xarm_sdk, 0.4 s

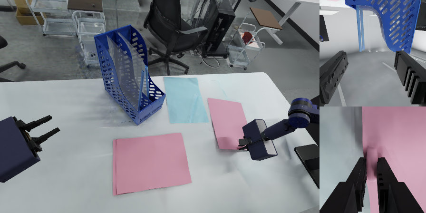R 352 -573 42, 1 0 -100, 95 -30 1, 8. L 551 157 204, 43 -90 -1, 90 43 0, 44. Base. Head -20 60. Camera 291 -23 671, 47 -30 -83, -29 -94 18
right.set_servo_cartesian([352.4, -573.2, 41.8, 179.6, -0.3, 72.4])
right.set_gripper_position(87)
left.set_servo_cartesian([551.5, 156.6, 204.4, 168.5, 89.4, 104.3])
left.set_gripper_position(452)
base.move(0.0, 0.0, 0.0)
head.move(-19.7, 59.9)

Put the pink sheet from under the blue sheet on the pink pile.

right.set_servo_cartesian([303.6, -489.8, 72.4, 180.5, 0.3, 49.5])
right.set_gripper_position(0)
left.set_servo_cartesian([551.4, 156.9, 204.4, 170.3, 89.4, 106.1])
